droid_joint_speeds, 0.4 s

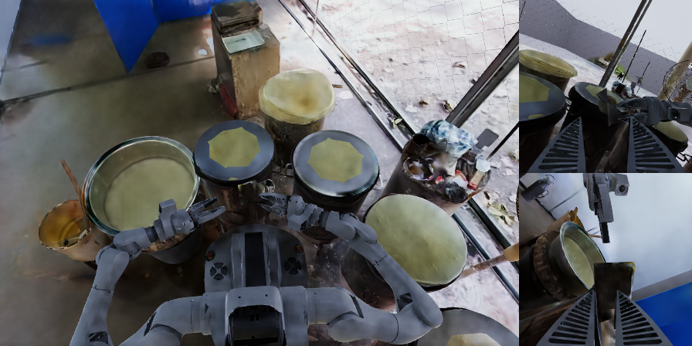R joints -116 -65 20 -132 4 21 26, 429 -48 492, 48 86 -17, 46 -8 88, 28. L joints 123 55 -45 -133 -86 41 -36, 402 124 524, 46 -87 -15, -77 -48 43, 68. Camera -132 -21 1504, 56 -2 -83, -6 -100 -2

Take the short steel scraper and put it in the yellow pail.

[0.13, -0.07, -0.15, 0.02, 0.01, 0.04, -0.04, 0.97, -0.08, 0.08, 0.13, 0.00, -0.06, -0.04, 0.10, 0.44]
